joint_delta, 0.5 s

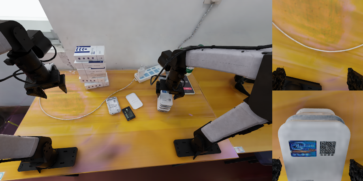R joints 23 88 61 -63 0 34, 234 -211 82, -1 -1 -100, -21 -98 1, 84. L joints -5 79 70 -81 0 -23, 218 294 161, 0 -1 -100, 30 -95 1, 76. Camera -90 2 553, 62 -10 -78, -8 -99 6

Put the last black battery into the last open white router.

R499486583404501500502 L500500500500500500499
